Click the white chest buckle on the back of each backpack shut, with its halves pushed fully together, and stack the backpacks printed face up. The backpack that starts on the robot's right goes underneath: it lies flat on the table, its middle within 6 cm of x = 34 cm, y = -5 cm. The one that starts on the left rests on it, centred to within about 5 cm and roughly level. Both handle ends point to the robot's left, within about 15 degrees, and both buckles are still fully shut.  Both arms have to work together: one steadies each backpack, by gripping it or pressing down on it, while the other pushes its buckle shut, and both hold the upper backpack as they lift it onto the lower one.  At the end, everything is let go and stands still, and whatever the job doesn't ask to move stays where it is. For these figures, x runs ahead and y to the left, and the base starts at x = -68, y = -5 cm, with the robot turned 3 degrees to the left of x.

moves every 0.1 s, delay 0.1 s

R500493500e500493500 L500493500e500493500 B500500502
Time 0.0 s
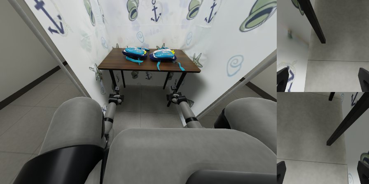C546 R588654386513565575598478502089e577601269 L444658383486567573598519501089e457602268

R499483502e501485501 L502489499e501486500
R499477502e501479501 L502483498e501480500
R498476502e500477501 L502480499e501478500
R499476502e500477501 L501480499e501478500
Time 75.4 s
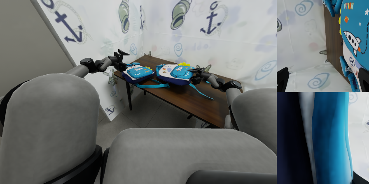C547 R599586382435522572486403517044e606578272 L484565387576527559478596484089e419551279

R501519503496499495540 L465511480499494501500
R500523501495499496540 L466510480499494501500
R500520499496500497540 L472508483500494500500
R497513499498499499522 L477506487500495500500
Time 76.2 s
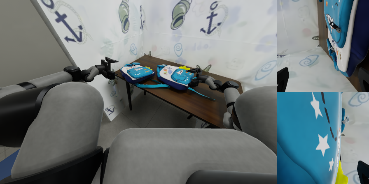C547 R600593383436528571481404521089e605576275 L466571376570528566480596481089e411540265

R498502499 L501498500
R498502499 L501498500
R499502499 L501498500
L501498500
L501498500
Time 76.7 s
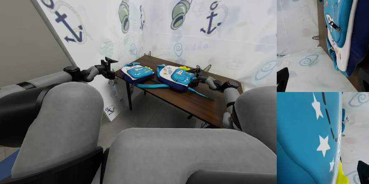C547 R600594383435528571481404521089e605576275 L466571376570528566480596481089e411539265

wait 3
R504499496
R508499492
R514500485
R521498480
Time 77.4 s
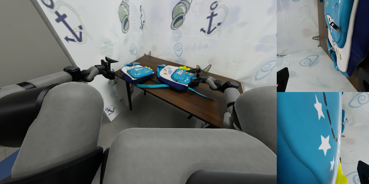C547 R601593382435528570481404521089e606576275 L466571376570528566480596481089e411539265

R520491479
R516483481
R509469488e520484479
R506459494e521479481
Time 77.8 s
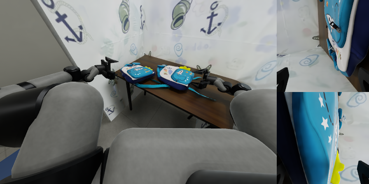C547 R607589374435528570482404521089e611574269 L466571376570528566480596481089e411539265

R493458505499502498500
R482461512499503498500
R466468520499503499500
R459479525497505499500
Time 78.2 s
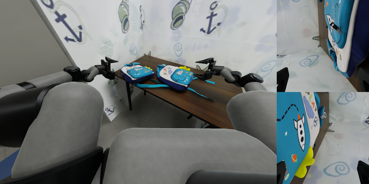C547 R604571378438529573480404520089e616568265 L466571376570528566480596481089e411539265

R449482530497505500500
R446479532499505500500
R447475533500505499500
R447475532500505499500
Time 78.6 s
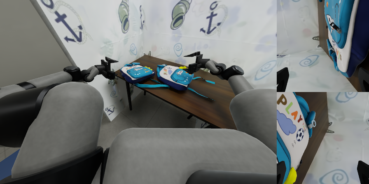C547 R585566390444533576481406527089e613570269 L466571376570528566480596481089e411539265

R448481522500505499500
R448486513500505500500
R449499496499505500500
R451509484498505500500
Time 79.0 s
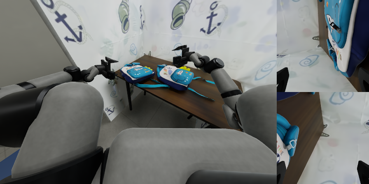C547 R565560398450534580481406529089e607573276 L466571376570528566480596481089e411539265

R451515473499505500500
R453526470497506500500
R453526467497505501500e493519485
R454521468498505501500e492515489
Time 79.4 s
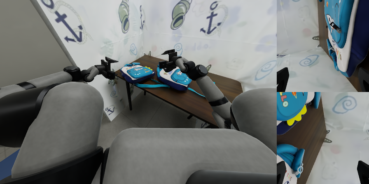C547 R545566389457536583482407531089e602582272 L466571376570528566480596481089e411539265

R456518469499505500500
R457519469498506500500
R462515477498505501500
R467510485499504501500
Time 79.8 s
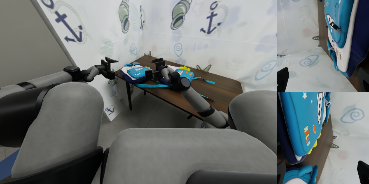C547 R526575377463538585483408534089e598587270 L466571376570528566480596481089e411539265

R480504498500503501500
R485505504e491497511
R494500509e496493511
R497496508
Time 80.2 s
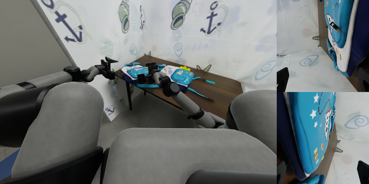C547 R518579376465539585484408536089e592590272 L466571376570528566480596481089e411539265

R498497504
hold
hold
hold
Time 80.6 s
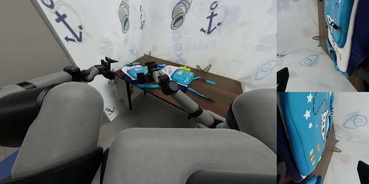C547 R518578378465539585484408535089e592589274 L466571376570528566480596481089e411540265

R500506500 L501505500
R501512501 L503511500
R502523503499501500500 L504522501
R502529503 L507530501
R499531507 L508535502
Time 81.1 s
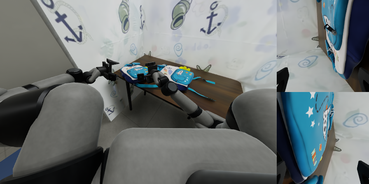C547 R518582379466537586485407534089e591590273 L468575377570527566480596482089e411543266

R496526511 L509538502
R492515517 L512533506
R490507521 L514526509
R489502522e487494518 L518516514
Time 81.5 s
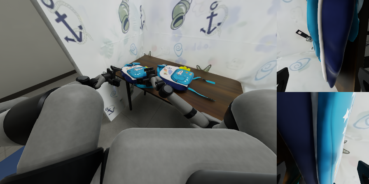C547 R517593384467539586485408536089e588592274 L471587379570527567480596482089e414554268

R489498521 L521511517
R493497515 L521505517
R493497509 L519499516
R496497504 L513500511
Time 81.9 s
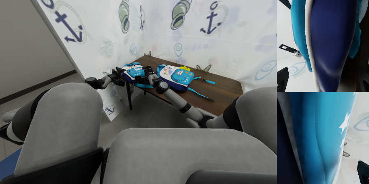C547 R514593392466539586485408536089e584590279 L478591384570527567481596481089e418562273

R498498501 L509502507
L505502503
L503502501
L502502500
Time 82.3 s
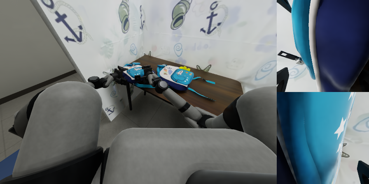C547 R514593392466539586485408536089e583590280 L480591387570526567482597481089e420564275

L502502500
L501502499
L501502499
hold
hold
